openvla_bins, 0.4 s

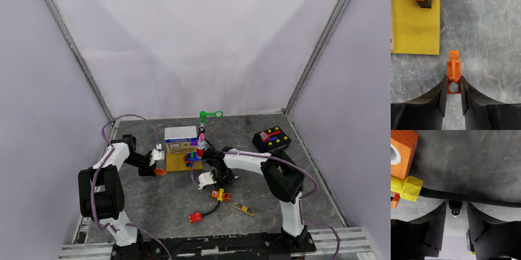R 165 253 935, 10 62 78, -35 -71 61, 37. L -194 201 887, 67 42 61, 13 74 -66, 24. Camera 893, -2 -66 -76

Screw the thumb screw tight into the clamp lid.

128 128 128 128 127 128 111 128 128 128 128 128 128 0
